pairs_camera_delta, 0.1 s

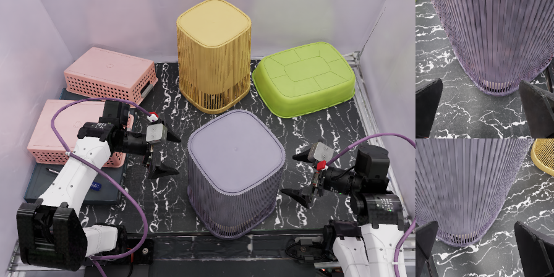R 214 90 808, -86 -21 47, 40 -85 34, 92. L -85 45 858, 95 15 27, -1 89 -45, 92. Camera 952, -3 -52 -85

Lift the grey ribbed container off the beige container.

R: position x=+4 y=+27 z=+21 rotation rx=-8.9 ry=+3.7 rz=+2.6 grip=-1 | L: position x=-2 y=+19 z=+11 rotation rx=-4.1 ry=-4.1 rz=-0.4 grip=-1
